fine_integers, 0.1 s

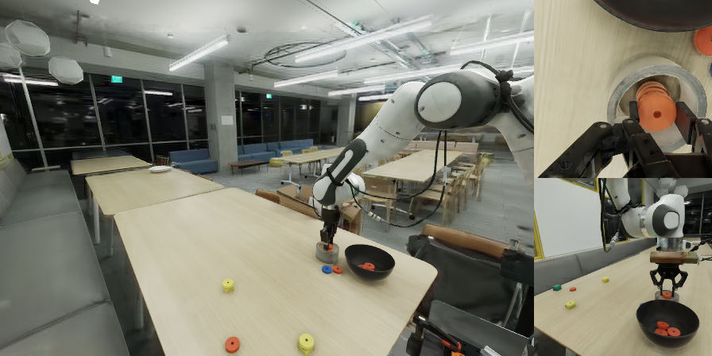R 566 -179 58, -1 0 -100, -16 99 0, 36. Camera 168 558 547, 70 -68 -24, -70 -72 -1
56634,-17868,5821,2521,-31216,-39,3562

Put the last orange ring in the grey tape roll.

56776,-17910,5625,2319,-31271,-43,2
